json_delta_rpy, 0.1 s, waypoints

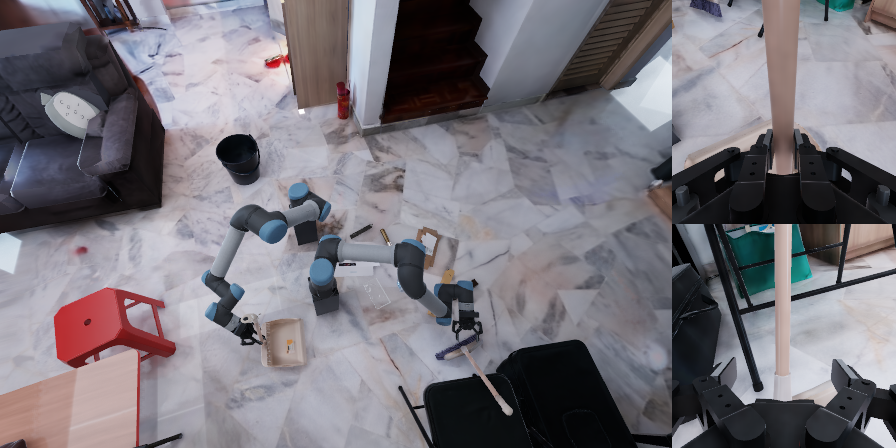R 642 -719 235, -26 -87 -42, -91 36 -19, 85. L -369 -429 299, 59 -53 -61, -64 -77 4, 17. Camera -92 -812 1918, 14 49 -86, 96 -28 0

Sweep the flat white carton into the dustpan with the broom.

{"right": {"position": {"x": -0.1, "y": -0.9, "z": -0.4}, "rotation": {"roll": 0.2, "pitch": 0.3, "yaw": 0.0}, "grip": 0.99}, "left": {"position": {"x": -11.0, "y": 114.5, "z": 11.6}, "rotation": {"roll": 3.2, "pitch": 2.3, "yaw": 2.9}, "grip": 0.00}}
